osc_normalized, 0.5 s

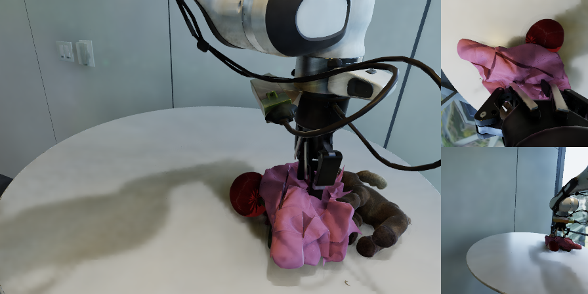R 400 -342 73, 2 -2 -100, 90 43 1, 59. Camera -64 -363 352, 84 33 -44, 38 -92 3

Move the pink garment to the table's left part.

[0.000, -0.001, 0.421, 0.004, 0.002, 0.001, 0.63]
